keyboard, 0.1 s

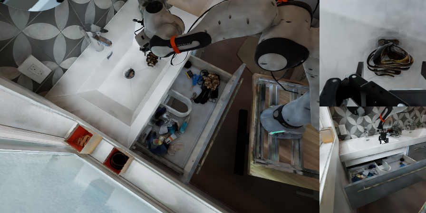R -44 818 568, -7 100 5, 97 8 -23, 88. Camera 751, -1 95 30, 100 1 0

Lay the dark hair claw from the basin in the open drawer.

> f3 x1
